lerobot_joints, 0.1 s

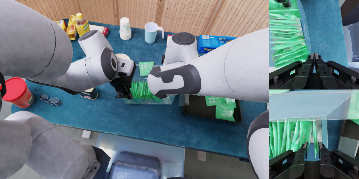R joints 20 4 9 -146 -4 149 -26, 395 -35 103, 0 -3 -100, 22 -98 3, 22. L joints -13 -15 1 -166 -44 143 65, 309 124 117, -8 -42 -91, -99 -6 12, 2. Camera -4 -3 810, 45 15 -88, 31 -95 0
{"right_j1.pos": 19.6, "right_j2.pos": 3.6, "right_j3.pos": 9.3, "right_j4.pos": -146.2, "right_j5.pos": -3.9, "right_j6.pos": 148.7, "right_j7.pos": -25.6, "right_grip.pos": 26, "left_j1.pos": -13.3, "left_j2.pos": -14.7, "left_j3.pos": 1.4, "left_j4.pos": -165.9, "left_j5.pos": -43.8, "left_j6.pos": 142.9, "left_j7.pos": 65.2, "left_grip.pos": 2}

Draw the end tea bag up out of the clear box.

{"right_j1.pos": 19.6, "right_j2.pos": 3.8, "right_j3.pos": 9.0, "right_j4.pos": -146.5, "right_j5.pos": -5.2, "right_j6.pos": 149.3, "right_j7.pos": -24.6, "right_grip.pos": 26, "left_j1.pos": -13.5, "left_j2.pos": -13.0, "left_j3.pos": 1.6, "left_j4.pos": -165.5, "left_j5.pos": -44.2, "left_j6.pos": 143.5, "left_j7.pos": 66.7, "left_grip.pos": 0}
